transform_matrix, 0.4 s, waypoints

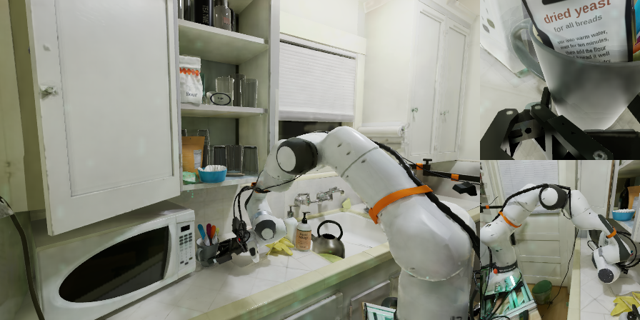R 672 -259 32, 84 39 -38, 42 -91 0, 78. Camera 179 560 541, 39 -91 -10, -92 -39 0
matrix: 0.345 0.419 0.840 0.672 0.157 -0.908 0.389 -0.259 0.925 -0.003 -0.379 0.032; gripper: 0.078

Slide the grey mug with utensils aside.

matrix: 0.304 0.595 0.744 0.563 0.221 -0.804 0.552 -0.150 0.927 -0.003 -0.376 0.039; gripper: 0.038
